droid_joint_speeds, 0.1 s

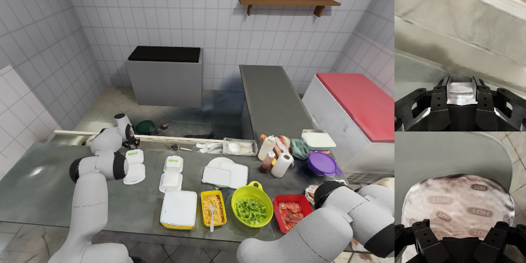R joints -49 40 -21 -104 21 140 -44, 238 -904 27, 0 0 -100, -99 -14 0, 71. L joints 10 58 6 -69 -6 126 -49, 736 473 18, 0 0 -100, 33 -94 0, 34. Camera -60 -70 1072, 69 5 -72, 7 -100 0

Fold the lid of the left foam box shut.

[0.08, -0.28, -0.11, -0.05, -0.12, -0.22, 0.08, 0.16, -0.02, -0.28, 0.02, -0.10, 0.02, -0.17, -0.01, 0.61]
